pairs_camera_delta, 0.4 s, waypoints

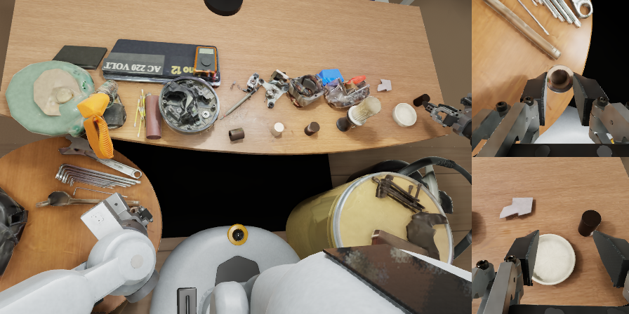R 558 -148 802, -11 -56 83, 98 10 19, 54. L -254 139 711, -27 -8 96, 80 -58 18, 26. Camera 705, 20 -25 -95

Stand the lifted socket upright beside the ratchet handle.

R: position x=+24 y=-11 z=+26 rotation rx=-3.5 ry=+0.7 rz=+2.3 grip=+1 | L: position x=-26 y=+12 z=+11 rotation rx=-3.3 ry=-3.9 rz=-4.3 grip=-12
